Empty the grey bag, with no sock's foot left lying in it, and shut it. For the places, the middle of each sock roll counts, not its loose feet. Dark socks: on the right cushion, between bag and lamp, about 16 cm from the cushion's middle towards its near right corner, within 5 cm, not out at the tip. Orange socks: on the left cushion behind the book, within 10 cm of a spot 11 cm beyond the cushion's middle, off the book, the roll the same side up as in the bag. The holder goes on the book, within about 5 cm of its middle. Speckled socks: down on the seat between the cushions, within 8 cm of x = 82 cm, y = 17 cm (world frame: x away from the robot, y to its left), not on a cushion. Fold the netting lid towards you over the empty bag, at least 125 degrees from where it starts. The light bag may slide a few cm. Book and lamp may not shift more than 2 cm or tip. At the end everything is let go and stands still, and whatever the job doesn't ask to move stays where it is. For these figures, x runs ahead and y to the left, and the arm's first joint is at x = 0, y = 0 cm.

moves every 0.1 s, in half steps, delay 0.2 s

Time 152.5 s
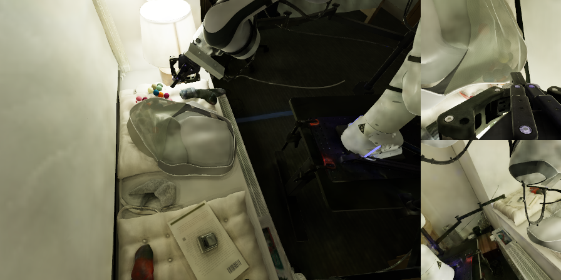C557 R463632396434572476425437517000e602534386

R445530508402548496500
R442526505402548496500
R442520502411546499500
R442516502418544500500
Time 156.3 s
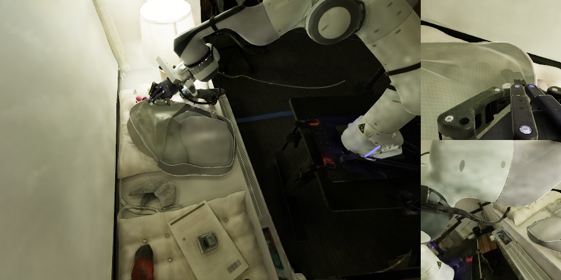C557 R432659396420542457448489585000e579574400

R509460487494496495500
R521440479488492489500
R534424474483486485500
R552418468481482476500
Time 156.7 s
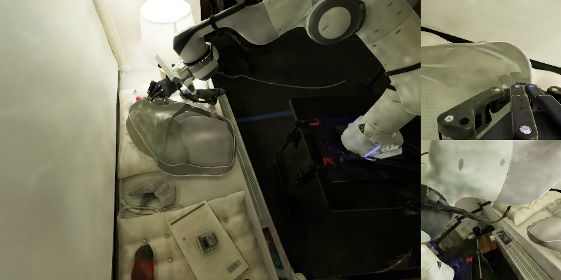C557 R430655395420540455448491585000e579573400

R567420466482478466500
R581428465486476456500
R590436462491476447500
R597444460499478438500
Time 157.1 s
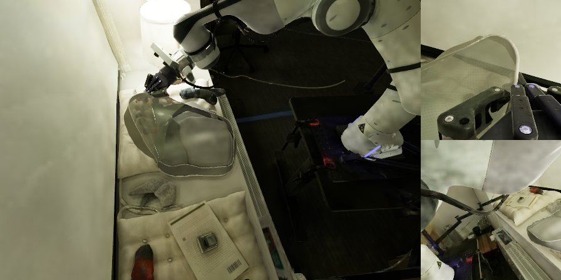C557 R434642391429540442439505579000e582566400

R599452457506480433500
R601462455515484431500
R602468457524486430500
R605480459533492438500
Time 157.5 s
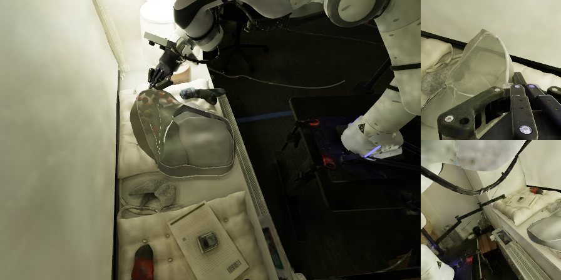C557 R445633385450554433432524570000e585557396

R605486465539498449500
R608494468544502459500
R616498471547504464500
R620506475548506470500
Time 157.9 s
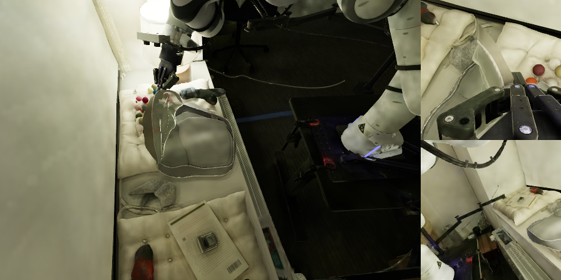C557 R457630377470573439435530569000e588549389

R619510480549508474500
R618522484548508479500
R615528487547508480500
R609538492543508485500
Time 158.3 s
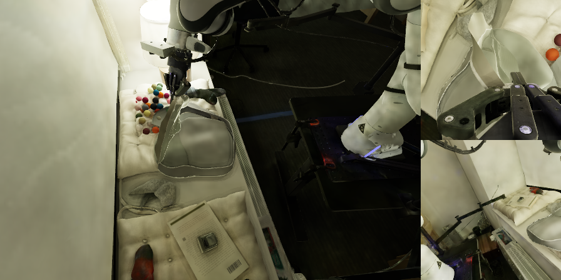C557 R471632372482588455438525574000e594539380

R603542495540508488500
R595548498535508491500
R589552501534506492500
R580558503528506495500
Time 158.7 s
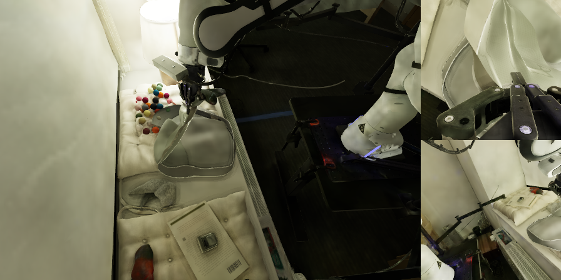C557 R484640368490595471440518578000e600533374

R570562505523506499500
R556550506518506500500
R545538510514506502500
R528514511513504503500
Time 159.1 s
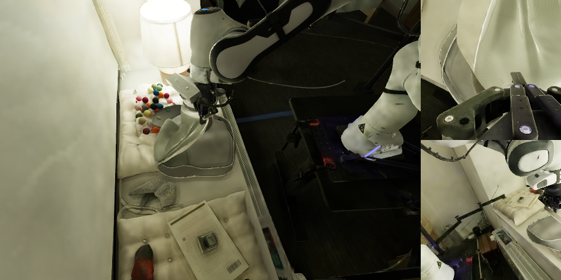C557 R494651367494598479441514579000e602531372

R516498512512504505500
R509488511510504504500
R509488511510504504500
R508488509509504505500
